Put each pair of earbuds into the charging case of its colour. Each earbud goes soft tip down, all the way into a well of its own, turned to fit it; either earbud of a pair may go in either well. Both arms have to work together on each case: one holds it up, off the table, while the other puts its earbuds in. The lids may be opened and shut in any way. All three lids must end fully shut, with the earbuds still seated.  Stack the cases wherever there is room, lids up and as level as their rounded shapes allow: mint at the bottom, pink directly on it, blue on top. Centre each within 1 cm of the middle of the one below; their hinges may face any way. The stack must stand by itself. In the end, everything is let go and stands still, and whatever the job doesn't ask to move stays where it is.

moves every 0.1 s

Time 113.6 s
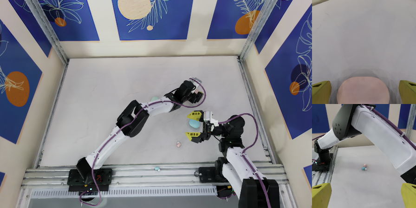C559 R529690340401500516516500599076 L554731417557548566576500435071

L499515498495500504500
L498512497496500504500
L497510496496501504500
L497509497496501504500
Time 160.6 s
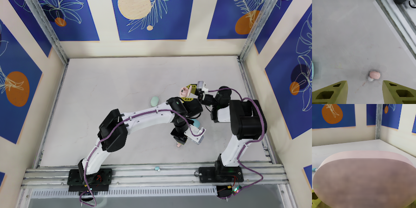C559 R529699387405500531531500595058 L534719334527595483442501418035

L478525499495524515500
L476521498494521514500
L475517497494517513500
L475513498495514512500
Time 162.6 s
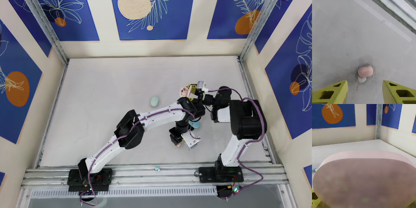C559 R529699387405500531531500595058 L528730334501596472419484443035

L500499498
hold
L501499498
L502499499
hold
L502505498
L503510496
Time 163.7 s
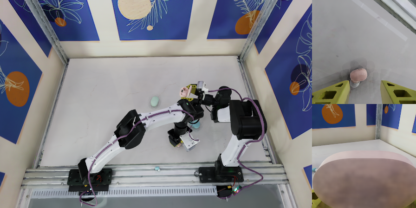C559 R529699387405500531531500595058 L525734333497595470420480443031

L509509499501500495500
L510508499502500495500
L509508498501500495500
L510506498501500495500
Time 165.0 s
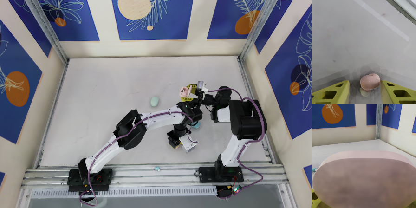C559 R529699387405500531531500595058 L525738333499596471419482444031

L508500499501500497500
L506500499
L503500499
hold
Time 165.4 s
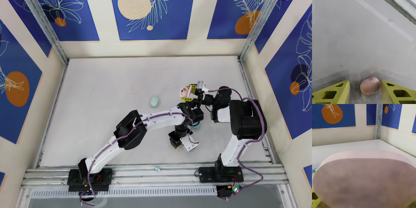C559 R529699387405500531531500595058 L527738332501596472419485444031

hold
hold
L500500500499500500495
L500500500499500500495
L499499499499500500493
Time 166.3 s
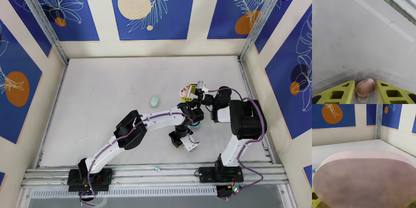C559 R529699387405500531531500595058 L528738332502596472419485443019

L497500500500500501495
L497500500500500501495
L497500500500500501506
L497500500
L497500500
L497500500
L498500500
L498500500
L498500500
L498500500
L498500500
L498500500
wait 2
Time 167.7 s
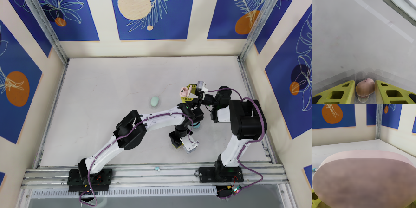C559 R529699387405500531531500595058 L528738332502596472419485443019

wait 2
L499487502500498500500
L499474504500495499500
L499461509499489497500
L502449514500483493500
L505439522500478489500
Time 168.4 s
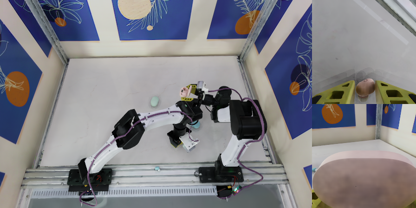C559 R529699387405500531531500595058 L526733333503596471424483437019

L506437525500474486500
L504443524498473486500
L504451521497473486500
L509456522497473484500
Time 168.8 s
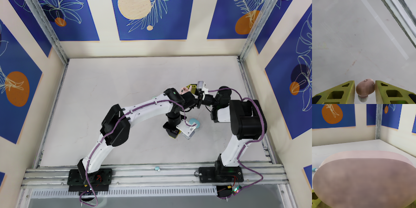C559 R529699387405500531531500595058 L523718339517595472442487420019

L513457525499473482500
L516455528500473479500
L518453530500473477500
L519453532501474476500
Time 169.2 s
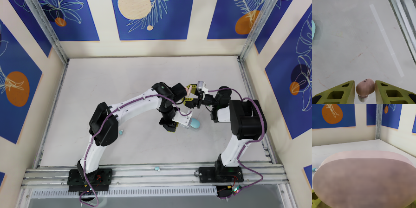C559 R529699387405500531531500595058 L520710345532592476464488407019

L521453533501475475500
L521454534501475474500
L521453535501476473500
L520452536502476472500
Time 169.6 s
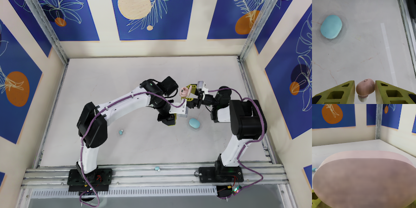C559 R529699387405500531531500595058 L520703351549586484487489401019

L521449538503477471500
L521448538504478469500
L521446540504478468500
L520446540505479468500
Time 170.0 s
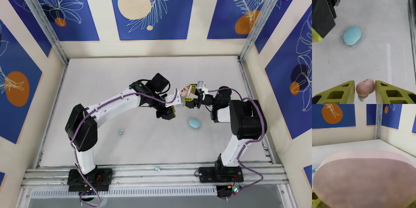C559 R529699387405500531531500595058 L520698358565576495509486401019

L520444542505480467500
L519442542506480466500
L517441542507481465500
L516439543507481465500
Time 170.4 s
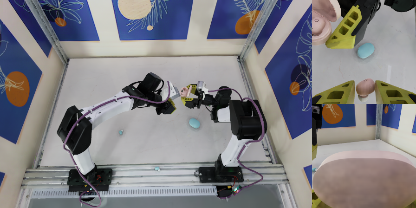C559 R529699387405500531531500595058 L520695366577563508527479406019

L516437543508481465500
L516435544508481464500
L514436545508480465500
L512438537510485471500
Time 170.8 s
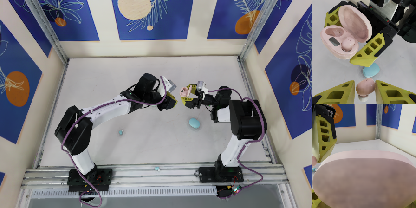C559 R529699387405500531531500595058 L522691374585548520539468413019

L511440541510484472500
L511444544509482471500
L512453550507478471500
L513463552505477473500
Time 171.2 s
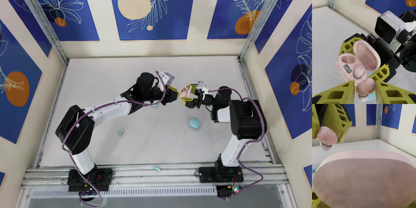C559 R529699387405500531531500595058 L524685382588533533545460420019

L511469545505482478500
L512472536506485481500
L513469530508487482500
L515468528509489482500
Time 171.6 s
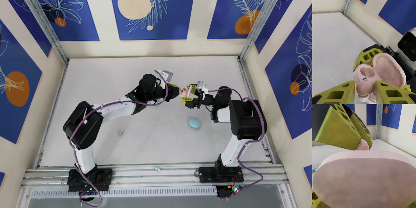C559 R529699387405500531531500595058 L525689390585529543552452430019

L515469523510491484500
L516468517511494486500
L517464512512496487500
L516464511513496487500
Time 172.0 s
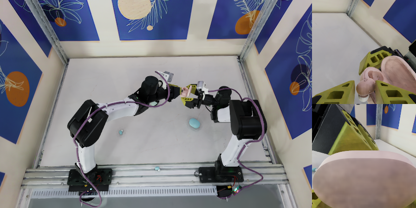C559 R529699387405500531531500595058 L526692392584528547555450433019

L516466511513497487500
L517467510513497488500
L516467508512498488500
L516466507512499489500
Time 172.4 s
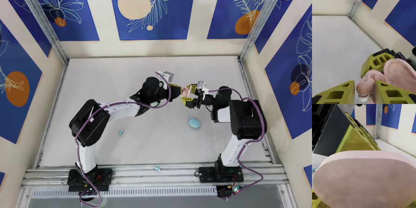C559 R529699387405500531531500595058 L527692393583527549556450433019

L515466506511499489500
L515466506511500489500
L515466506511500489500
L515466506511500489500
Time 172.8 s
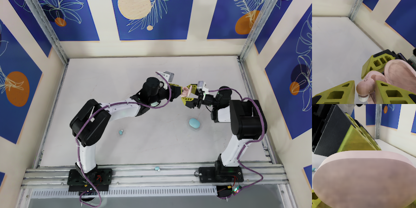C559 R530699387405500532532500595058 L528692393582526551556451434019

L513466505510500489500
L511466502510501490500
L509467500509502490500
L509467499509502491500
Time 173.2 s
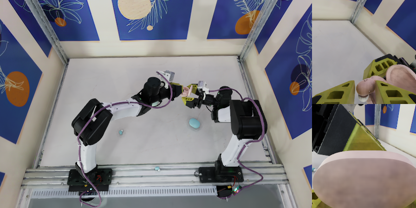C559 R530699388405500532532500595058 L528691395582523553557451434019

L509469499509502491500
L508474497507503493500
L500488501504501496500
L492499507
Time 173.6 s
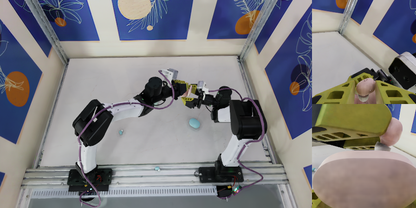C559 R529699387405500531531500595058 L533682392586512550549452427019

L492504507
L492506506499498502500
L492507506498498502500
L493507505498498502500
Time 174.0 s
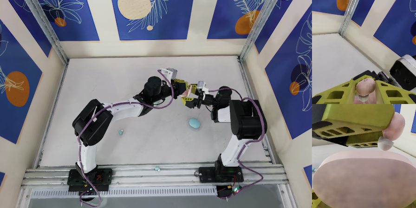C559 R529699387405500531531500595058 L532682393585512551550452428019

L496507502
L498507499
L499507499
L499507499
L499506499
L499506499
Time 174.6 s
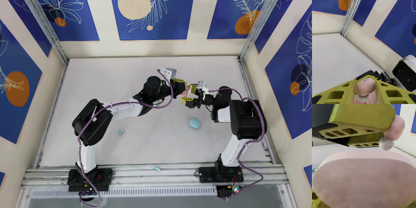C559 R529699387405500531531500595058 L532683394585512551550452428019

L499505499
L499503499
hold
hold
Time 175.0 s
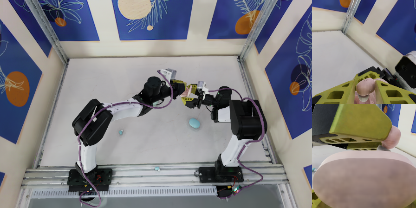C559 R529699387405500531531500595058 L531684394585514551551452429019

L500498500
L500497500
L500497500
L504501499
L506504499
L508505499
L508508500
L509510502
L510512502
L510511501
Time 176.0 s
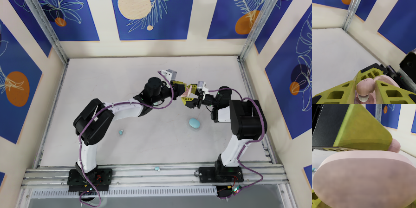C559 R529699387405500531531500595058 L532687394585517551552451430019

L510508500
L509503500503499498500
L508500501503499498500
L507500501503499497500
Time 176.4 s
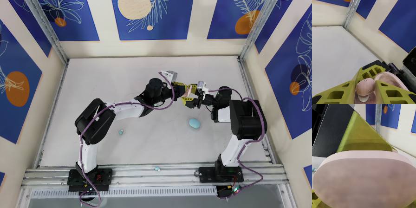C559 R529699387405500531531500595058 L532689394584517551552451430019

L507499501503499497500
L507499501503499497500
L507500501503499498500
L506500500502500498500
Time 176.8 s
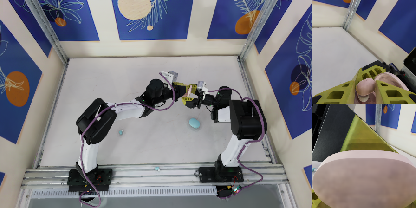C559 R529699387405500531532500595058 L533689394584516552552452430019

L504498501
L503498500
L502498500
L502498499
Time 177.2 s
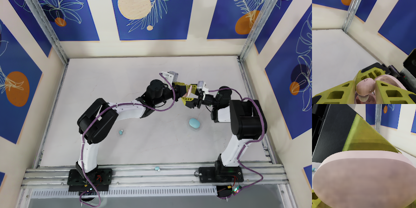C559 R529699387405500532532500595058 L534689394584514552552452429019

L501499499
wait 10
L499499500
hold
hold
hold
hold
L499500499501500501500
L498500498
L498500498
L498500498
L498500498
L498500498
L498500498
L498500498
L498500498
L498500498
L498500498
L498500498
L499499498
hold
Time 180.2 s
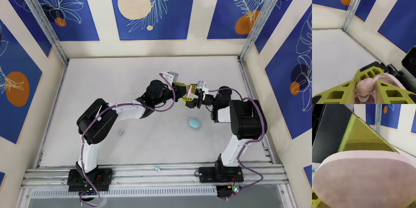C559 R529699387405500532532500595058 L534689393584514552552453429019

hold
hold
L500499500500500500514
L500499500500500500508
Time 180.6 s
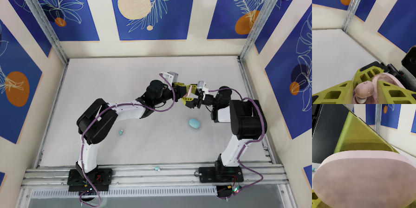C559 R529699387405500532532500595058 L534689393584514552552453429027

hold
hold
hold
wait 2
L499498499
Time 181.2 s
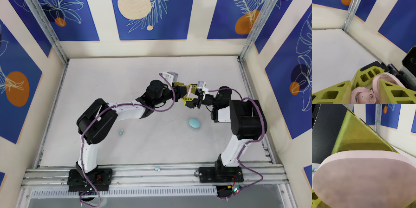C559 R529699387405500532532500595058 L533689393584514552552453429028

L497498498
R498500498 L492496495500500501495
R496500495502499500490 L488495493501501502495
R488500486507495498490 L486492494502503507493
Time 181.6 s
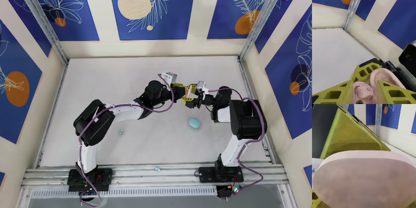C559 R529699387405500531531499595058 L531688391584516552552454429022

R481500476510491497490 L485491496503505512494
R474501466514487496490 L485492497504508517500
R472499460518485495490 L484493500505510520500
R480495468517488496490 L487494505504508515500
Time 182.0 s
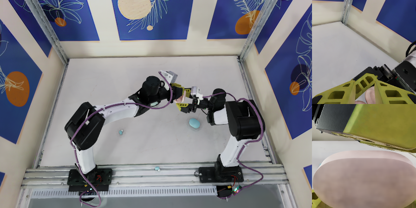C559 R521701379402501520520488597058 L528685388585527546553464423018

R490493478513492498490 L485494503506509515500
R497496488507496499490 L482495499507512517500
R499498491503497499490 L479493497509514519500
R499498491 L476488498511516518500
